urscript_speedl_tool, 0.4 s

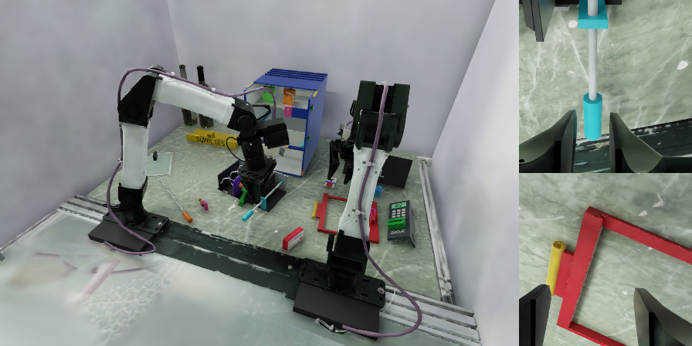R 255 537 742, -29 94 20, 95 30 -2, 49. L -13 533 651, 17 97 15, 84 -6 -54, 19. Camera 627, 0 58 82, 100 0 0

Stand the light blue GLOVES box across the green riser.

speedl(in_tool([-0.001, 0.074, -0.015, -0.05, -0.07, -0.72]), a=5) # right
rq_move(110) # right
speedl(in_tool([0.000, 0.000, 0.000, 0.00, 0.00, 0.00]), a=5) # left
rq_move(200) # left
